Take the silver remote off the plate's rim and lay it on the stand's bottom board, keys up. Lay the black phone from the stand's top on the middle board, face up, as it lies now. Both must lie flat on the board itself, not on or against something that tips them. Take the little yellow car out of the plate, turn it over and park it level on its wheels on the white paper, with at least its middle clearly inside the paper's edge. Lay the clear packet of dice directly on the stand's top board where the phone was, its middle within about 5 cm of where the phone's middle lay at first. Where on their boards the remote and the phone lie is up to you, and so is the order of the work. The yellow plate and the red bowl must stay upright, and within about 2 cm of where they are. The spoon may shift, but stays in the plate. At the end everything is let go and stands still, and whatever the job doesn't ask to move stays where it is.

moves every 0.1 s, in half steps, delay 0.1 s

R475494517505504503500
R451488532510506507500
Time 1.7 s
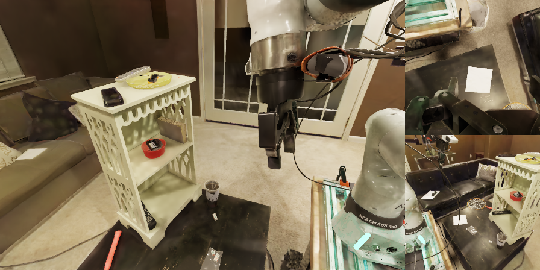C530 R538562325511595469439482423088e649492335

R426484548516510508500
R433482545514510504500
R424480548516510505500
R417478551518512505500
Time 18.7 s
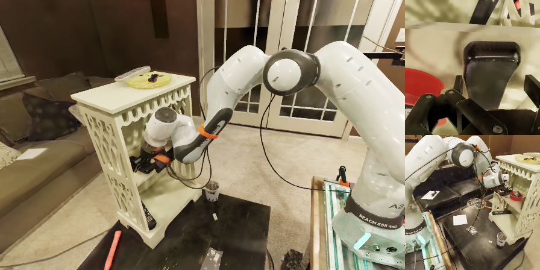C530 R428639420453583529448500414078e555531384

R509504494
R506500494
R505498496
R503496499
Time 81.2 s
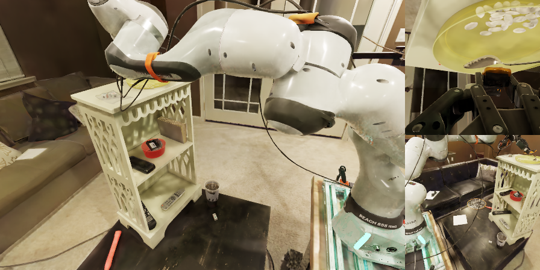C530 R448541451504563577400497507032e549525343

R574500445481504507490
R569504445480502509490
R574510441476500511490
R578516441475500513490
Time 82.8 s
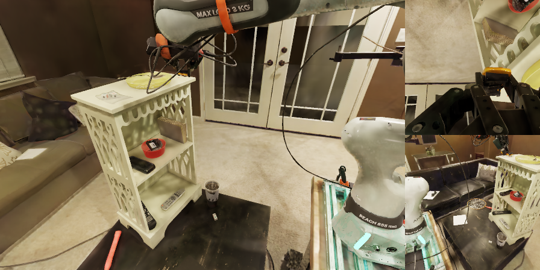C530 R484541422499585553402489516032e583499319

R521592435472506518490
R515580448477506516490
R508584448479506515490
R502590449477506516490
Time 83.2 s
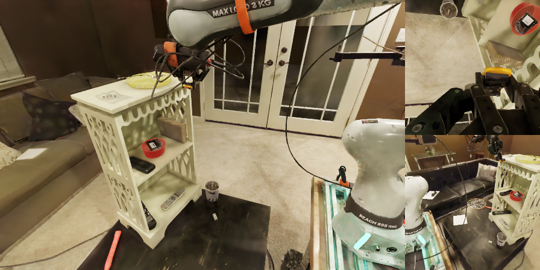C530 R487550414495590543403486519032e590497317

R498600444476506515490
R498584456480506513490
R496586455480508513490
R494588451479508515490
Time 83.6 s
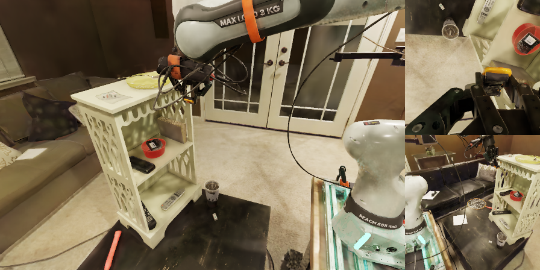C530 R488562406491594534404483522032e593496316

R493598445476508515490
R496584455480508513490
R495586452480508513490
R495590449478508512490
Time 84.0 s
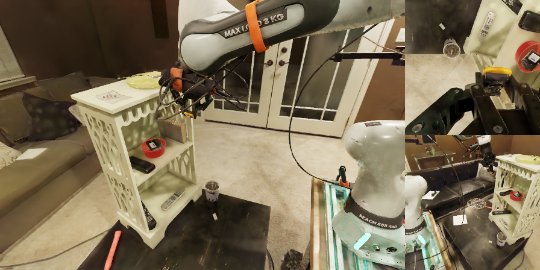C530 R488571401487596526405481525032e595495316

R494600444475508513490
R493586452479508510490
R492590450479508510490
R493592445478508512490
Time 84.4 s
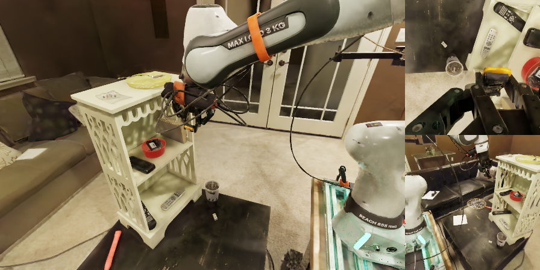C530 R488581394484597518406479529032e597494318

R492600438475508513490
R496588447479508510490
R495590445479508510490e501484546
R494592444478508512490e499482554
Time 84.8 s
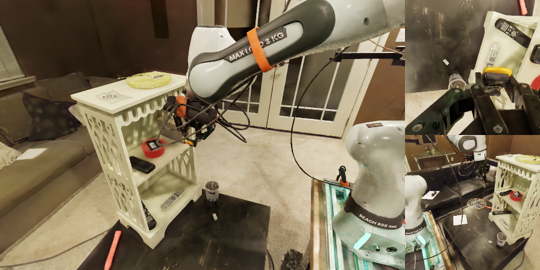C530 R487591388480598509408478532032e597493321

R495598437475508513490
R498584451480506509490
R500586452479506510490
R498586451476506511490
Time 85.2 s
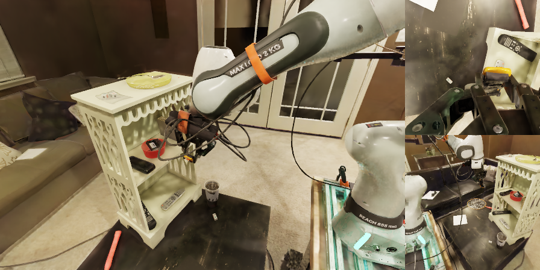C530 R486602381476597501410477537032e596491326

R498596444474506511490
R499580450477504509490
R499576447475504513490
R496570443474504514490
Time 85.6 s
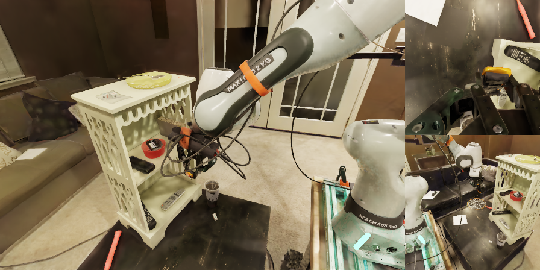C530 R486614375473596494412478542032e593491334

R499578440474504514490
R504564453482502510490
R507570457485502509490
R508576458487504509490
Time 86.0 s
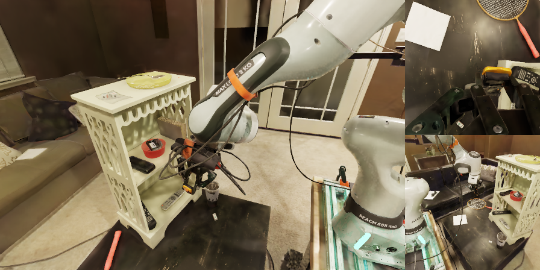C530 R485623366466592481414478546032e588492337

R507588452486504507490
R508576465489504502490
R507580464489502502490
R505582463486504503490
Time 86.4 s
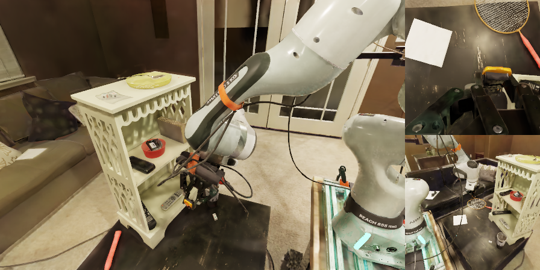C530 R484634359460588473416477550032e580496333

R505590456482504505490
R509578468487504501490e447538487
R511584469487504501490e445542489
R509586463486504503490
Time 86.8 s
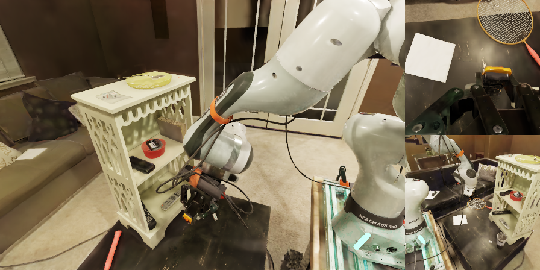C530 R484643353457584467418478553032e574501330

R509590456482504505490
R514578467487504501490
R516584465486504500490
R515588462484504502490
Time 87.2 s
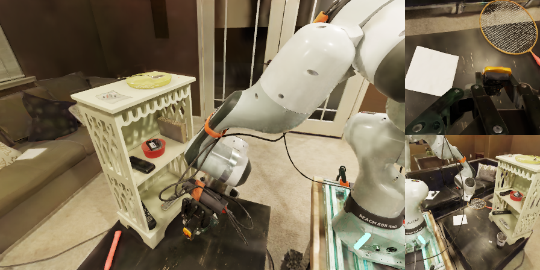C530 R483653346452578460420479556032e566509328

R515594455482504502490
R519584467486504500490
R520588465487504499490
R518590461484504499490
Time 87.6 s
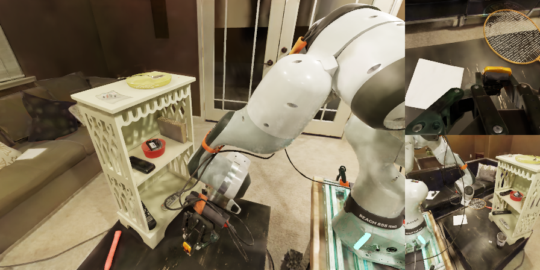C530 R482663339448572454422481559032e559517325

R518596454482506502490
R521584464486504500490
R523588465485504497490e455566511
R521590461484504499490e454570516
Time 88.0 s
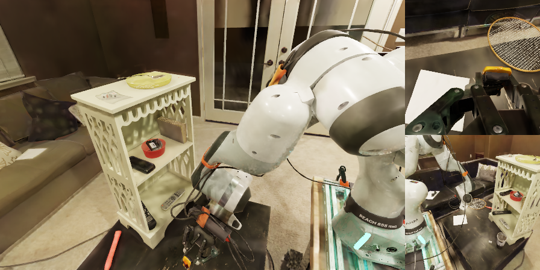C530 R482672333444566449423482561032e553525325

R519594453480506501490
R519582463484506499490
R524590463482504498490
R523592458482504498490
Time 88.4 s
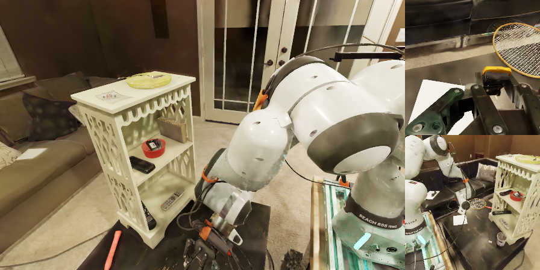C530 R481683327440558444425485564032e547536326

R521598452478504500490
R523586460482504498490
R525594461482504498490
R523596460479504499490
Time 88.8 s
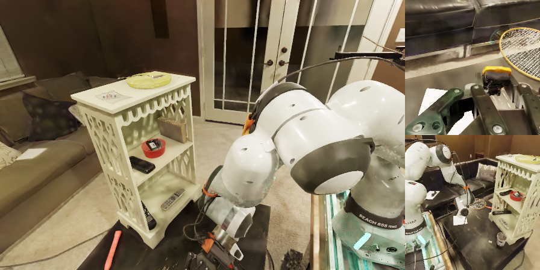C530 R481693321437550440427488567032e543548327

R522602455476506501490
R524590463479504499490e479594536
R524598466478504500490e482606543
R521600468476504501490
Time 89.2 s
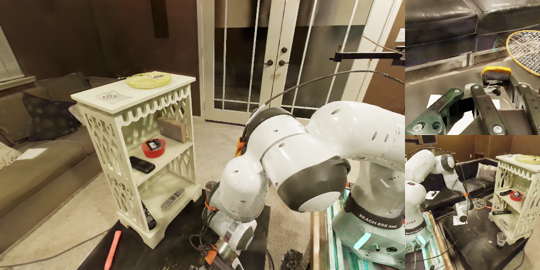C530 R481704315434541436428491569032e540561330

R517602466473506502490
R520594470477506499490
R522592474482504498490
R522582476486502496490e508588536
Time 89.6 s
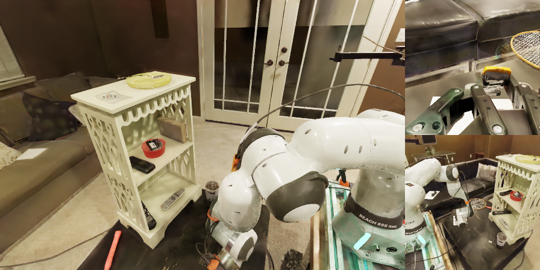C530 R481713312431532435430495571032e539574335

R520572480489500495490e508574536
R519562481489500495490
R523556484490500493490
R526550481491498492490
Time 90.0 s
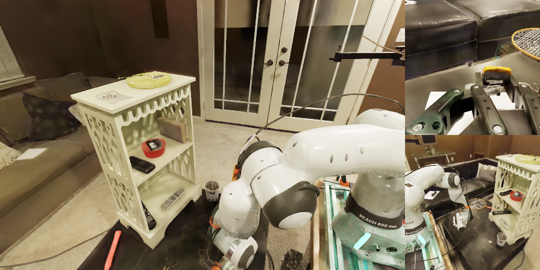C530 R480720311429527435432496573032e540584338

R529544481493496493490
R530542479494496491490
R530540479494496491490e508532524
R531540482492496490490e507532526
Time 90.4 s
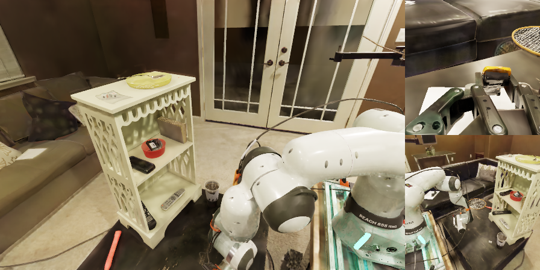C530 R480725310428525435432496573032e541590340

R531536485492496490490
R532532487495496490530
R533526486495496490530
R532522483498496489530
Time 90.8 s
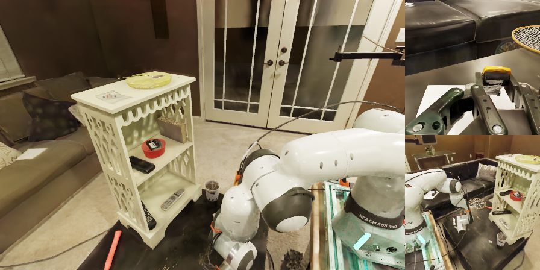C530 R479726311428523435433497574036e542592342

R534520481498494489522
R534520481498494489512
R530520486498496489500
R520516494499498490500
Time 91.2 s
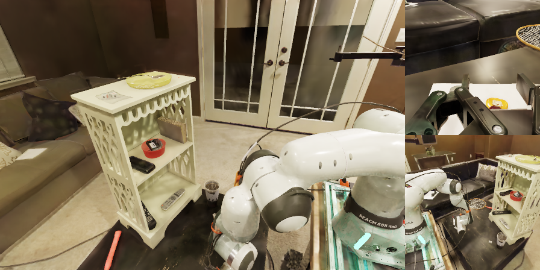C530 R482728308430524433431499572062e542593342

R513508499500500493500
R504502500
hold
hold
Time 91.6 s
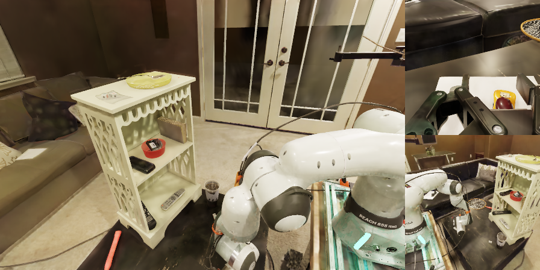C530 R484730308430526433431500572062e542594343

R500496500
R500496500
R500496500
R500496500
